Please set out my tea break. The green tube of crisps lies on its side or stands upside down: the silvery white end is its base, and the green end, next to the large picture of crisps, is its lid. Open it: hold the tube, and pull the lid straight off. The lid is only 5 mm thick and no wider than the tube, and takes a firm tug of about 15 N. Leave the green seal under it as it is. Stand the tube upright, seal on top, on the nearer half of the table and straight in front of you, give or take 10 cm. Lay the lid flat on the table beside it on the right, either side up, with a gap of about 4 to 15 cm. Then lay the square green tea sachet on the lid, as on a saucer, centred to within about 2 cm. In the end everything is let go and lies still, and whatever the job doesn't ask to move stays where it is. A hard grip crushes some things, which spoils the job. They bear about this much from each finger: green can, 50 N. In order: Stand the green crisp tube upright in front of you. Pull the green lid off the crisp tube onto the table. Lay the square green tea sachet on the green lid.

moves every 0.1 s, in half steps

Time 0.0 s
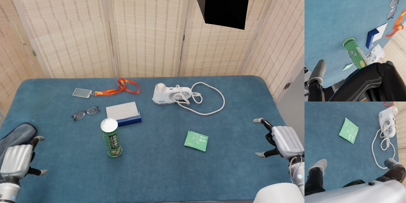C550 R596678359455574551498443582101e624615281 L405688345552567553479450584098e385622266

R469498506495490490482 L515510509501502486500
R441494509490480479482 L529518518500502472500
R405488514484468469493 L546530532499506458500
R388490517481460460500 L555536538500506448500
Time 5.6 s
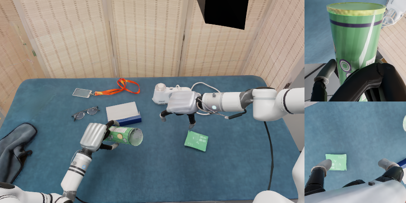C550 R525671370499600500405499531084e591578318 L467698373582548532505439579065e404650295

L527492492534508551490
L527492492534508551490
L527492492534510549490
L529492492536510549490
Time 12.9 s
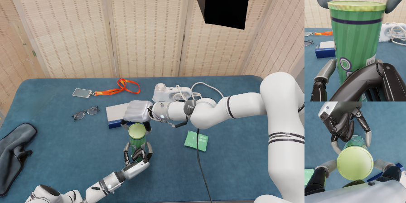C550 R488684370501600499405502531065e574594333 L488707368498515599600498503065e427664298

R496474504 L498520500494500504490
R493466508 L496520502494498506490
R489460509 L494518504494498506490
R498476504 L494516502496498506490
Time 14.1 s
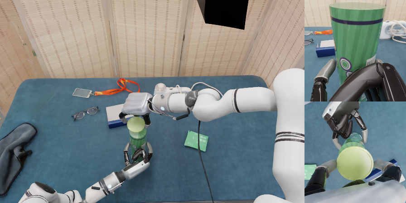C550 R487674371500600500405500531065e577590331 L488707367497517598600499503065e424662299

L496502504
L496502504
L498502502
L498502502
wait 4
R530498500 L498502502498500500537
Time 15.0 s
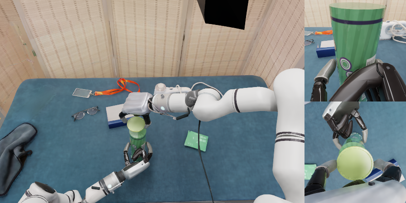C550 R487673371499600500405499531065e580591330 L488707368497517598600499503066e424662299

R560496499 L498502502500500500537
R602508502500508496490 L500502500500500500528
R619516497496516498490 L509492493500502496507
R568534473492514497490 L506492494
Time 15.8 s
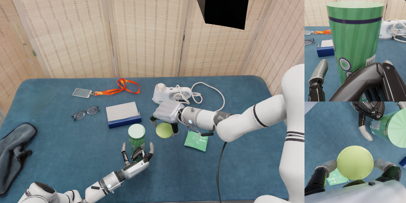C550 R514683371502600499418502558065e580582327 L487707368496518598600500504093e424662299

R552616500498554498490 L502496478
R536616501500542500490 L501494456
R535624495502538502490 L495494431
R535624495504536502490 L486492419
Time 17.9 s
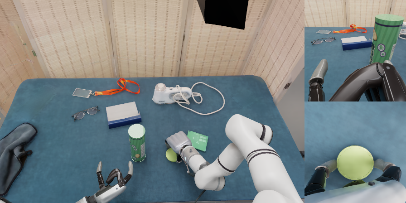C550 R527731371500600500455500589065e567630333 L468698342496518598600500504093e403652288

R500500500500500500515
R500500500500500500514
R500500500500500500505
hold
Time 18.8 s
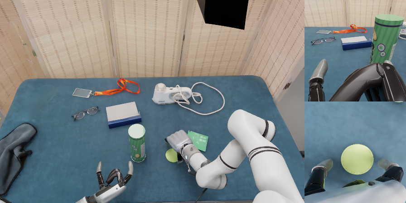C550 R527726370499600499456500590084e569626334 L468698342497518598600500504093e403652288

R536448529497528514513
R548466530495534516508
R546482526495534516500
R546492524495532516500
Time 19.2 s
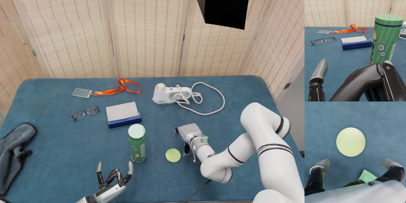C550 R535720375487599497477500597092e575621334 L468698342497518598600500504093e403652288

R544494524497532516500
R546492526499532516500
R546492526499534518500
R548492526499534518500
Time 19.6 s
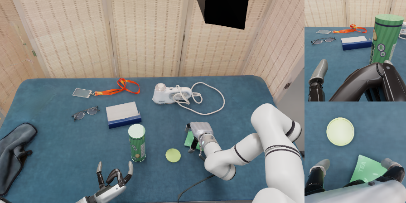C550 R543719379476597499497500600092e581621332 L468698342497518598600500504093e403652288

R546492526499532516500
R546492526499532516500
R546494526499532518500
R542500521501530516500
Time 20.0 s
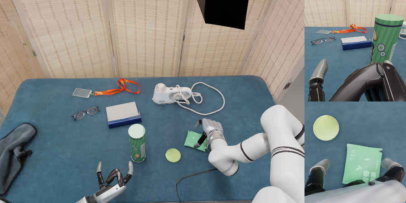C550 R552718384465593505519502598092e586621330 L468698342497518598600500504093e403652288

R539502519501528514500
R523516512499518510500
R511530507500508506500
R500524498
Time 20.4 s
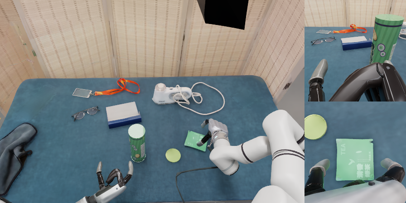C550 R558721387459591511532503595092e588625329 L468698342497518598600500504093e403652288

R498508498
hold
hold
R500518500
R502540498
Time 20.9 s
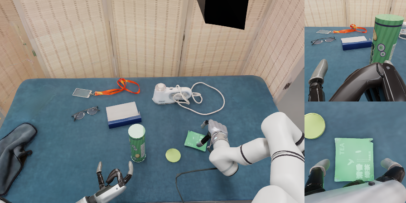C550 R558723388459590511532503595092e588626328 L468698342497518598600500504093e403652288

R499544492
R498532494
R498518500
R500516500
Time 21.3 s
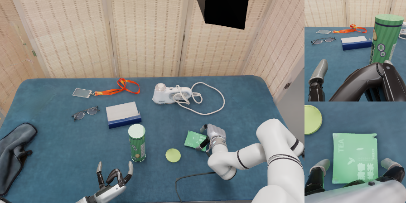C550 R558730387459590511532503595092e586632327 L468698342497518598600500504093e403652288

R498512500
R500510498
R500508498
R500508498
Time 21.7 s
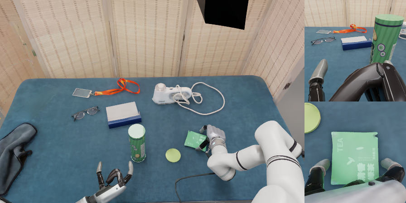C550 R558732387459590511532503595092e586634327 L468698342497518598600500504093e403652288

R498504498
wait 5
R500500498
R500500498500502500495
R500500500500502500495
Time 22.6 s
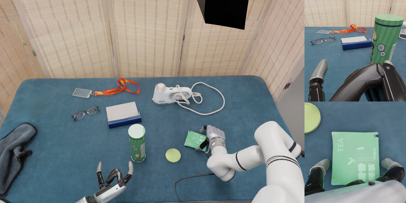C550 R558732387459590511532503595092e585634327 L468698342497518598600500504093e403652288

R500500500500500500495
R500500500500500500495
R500500500500500500495
R500500500500500500495
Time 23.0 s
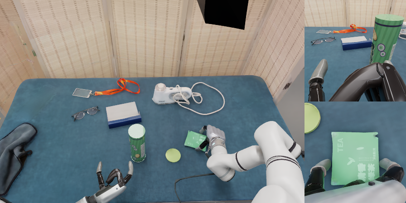C550 R558732387459590511532503595087e585634327 L468698342497518598600500504093e403652288

R500500500500500500495
R500500500500500500495
R500502500500500500495
R500502500500500500495
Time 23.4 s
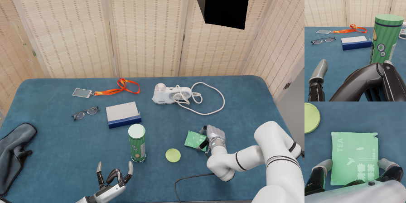C550 R558732387459590511532503595081e585634327 L468698342497518598600500504093e403652288

R500500500500500500495
R500500500500500500495
R500500500500500500495
R500486500500500500507
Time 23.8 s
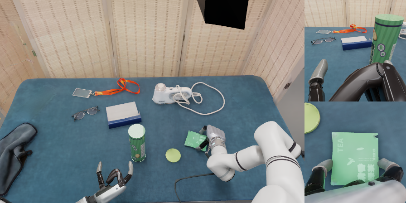C550 R558732387459590511532503595081e586633327 L468698342497518598600500504093e403652288

R500470500
R502444504
R503424510502502498495
R505446512504502498495
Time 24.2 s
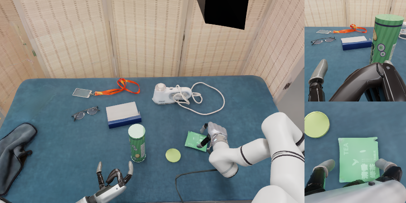C550 R557724385459591509532505595073e588626328 L468698342497518598600500504093e403652288

R503476512504502500495
R500500500500500500495
R500500500500500500495
R502498502502500500495
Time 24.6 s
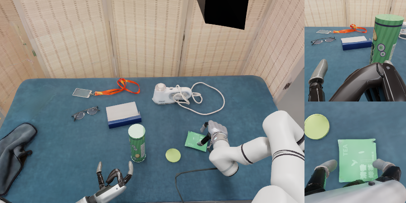C550 R557722386459591510532505594064e588625329 L468698342497518598600500504093e403652288

R502496504502500500495
R502496504502500500495
R502494504
R502494506
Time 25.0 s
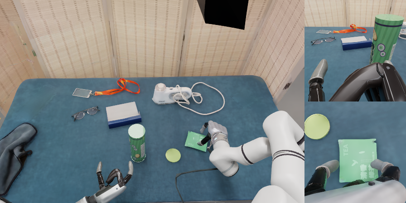C550 R557722386458590510532505595058e588625328 L468698342497518598600500504093e403652288

R502496504
R502498504
hold
hold
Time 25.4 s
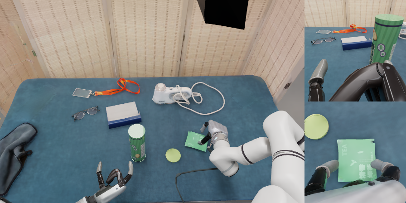C550 R558721386459590510532504595058e588625328 L468698342497518598600500504093e403652288

hold
hold
R504504502500498498540
R508510507502494498540
R506520502502496498524
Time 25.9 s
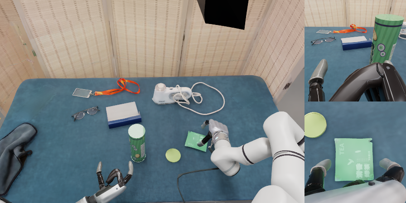C550 R559722388459591511531502595089e589626328 L468698342497518598600500504093e403652288

R500528496500498500508
R496526496498500502505
R500520498
R498512498
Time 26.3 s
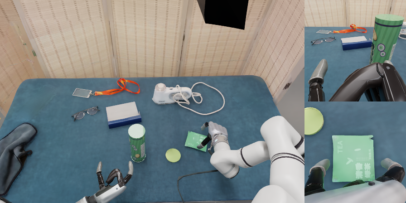C550 R559726388459590511531503595092e588629327 L468698342497518598600500504093e403652288

R498506496
hold
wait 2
R496508494
R495512492
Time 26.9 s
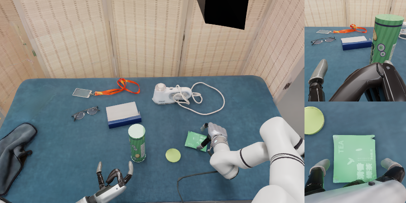C550 R558727387459590510531503595092e588630327 L468698342497518598600500504093e403652288

R496516494
R500516498
R500516498
R498516498
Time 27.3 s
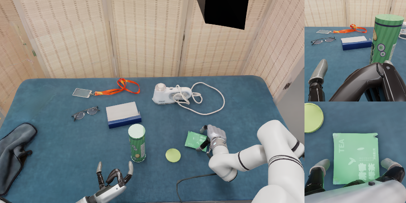C550 R558730386459590510531503595092e587633327 L468698342497518598600500504093e403652288

R500512500
R498510498
R498508498
R500508498
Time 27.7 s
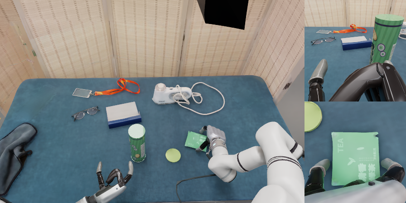C550 R558732387459590511531503595092e586634326 L468698342497518598600500504093e403652288

R500508498
R500510496
R498510494
R499510492
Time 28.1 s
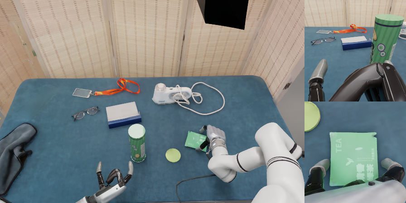C550 R558732387459590512531502595092e586635326 L468698342497518598600500504093e403652288

R499508492
R499508492
R499508492
R499508492
R499508492
R499508492
R499508492
R499508492
R499508492
R499508492
R499508492
R498506494
R498502494
R498502494496498500495
R498502496498498500495
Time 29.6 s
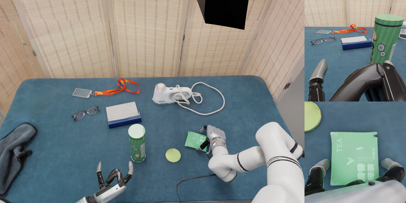C550 R558732387459590511530502595092e586634326 L468698342497518598600500504094e403652288

R498502496498498500495
R498502498498500500495
R498504498498500500495
R498504498498500500495
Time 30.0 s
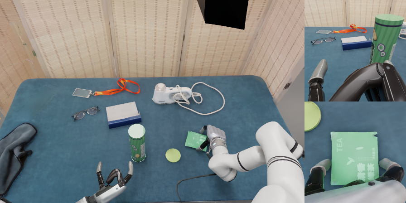C550 R558732387459591511530503595086e586634326 L468698342497518598600500504094e403652288

R498504496498500500495
R496504496498500500495
R496504496498500500495
R496504496500500500495
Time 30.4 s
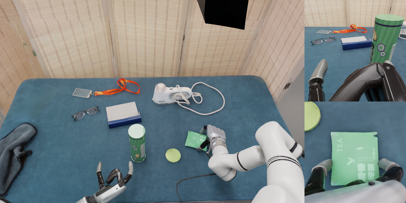C550 R558732387460591511531502595082e586634326 L468698342497518598600500504094e403652288

R498504496500500502495
R498504496498498502495
R498502496498498500507
R498502496
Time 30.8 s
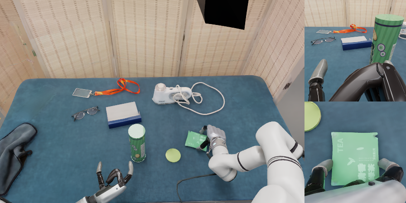C550 R558732387459591511530502595081e586634326 L468698342497518598600500504094e403652288

R498504496
R498504496
R498504496
R498502496
R498502496
R498504496
R498504498
R498502498
R498502498
R498502498
R498504498
R498504498
R498498498
R498494498
R500496498
R502496502
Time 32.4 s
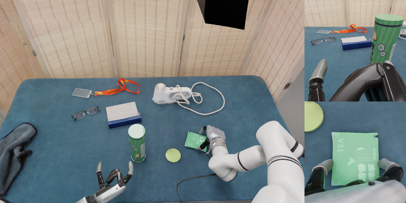C550 R558732386459591509530504595081e586633326 L468698342497518598600500504094e403652288

R502496504
R502496504
R504496504
R504496504
R502496504
R502496504
R502498502
R502498502
R502498502
R502498502
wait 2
R502500500500500500507
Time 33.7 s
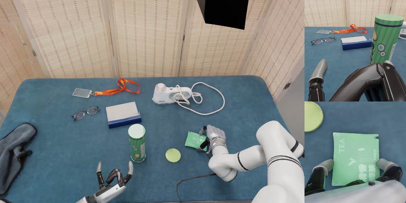C550 R558731386459591510530503595076e587633326 L468698342497518598600500504094e403652288

hold
R500500500500500500507
hold
R500500502500500500507
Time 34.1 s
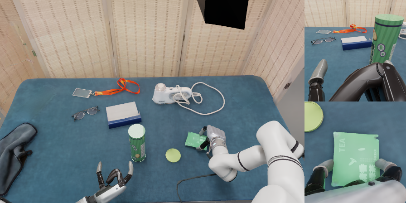C550 R558731386459591510530503595072e587633326 L468698342497518598600500504094e403652288

hold
R500498500500500500507
R500498500
R500500500500500500507
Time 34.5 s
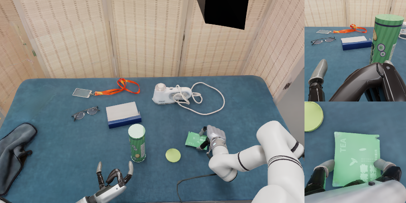C550 R558731386459591510530503595068e587633326 L468698342497518598600500504094e403652288

hold
R500500502500500500507
hold
R500500500500500500507
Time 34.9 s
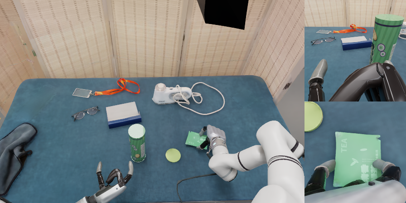C550 R558731387459591510530503595065e587633326 L468698342497518598600500504094e403652288

hold
R500500500500500500507
hold
R500500500500500500507
